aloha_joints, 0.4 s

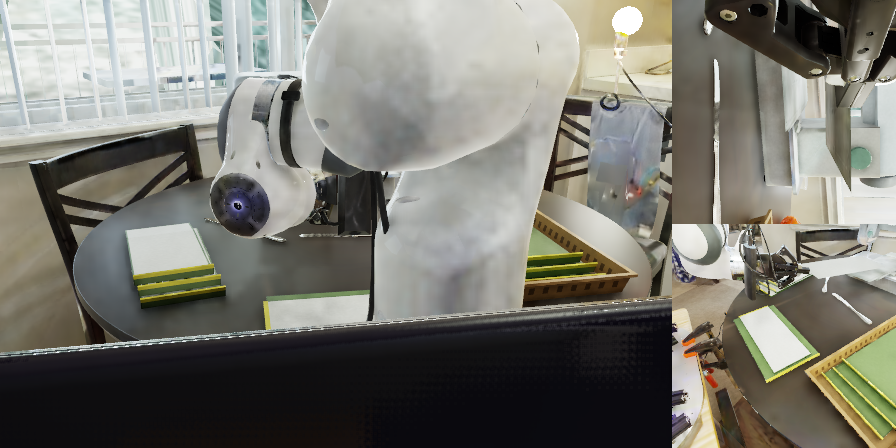R joints 44 18 -23 -152 -131 113 86, 528 8 166, 89 -42 -18, 18 -4 98, 2. Camera -407 143 433, 93 -14 -34, -15 -99 0
[0.771, 0.321, -0.400, -2.661, -2.283, 1.967, 1.503, 0.02]

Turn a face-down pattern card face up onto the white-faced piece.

[0.892, 0.180, -0.287, -2.708, -1.810, 1.836, 1.368, 0.00]
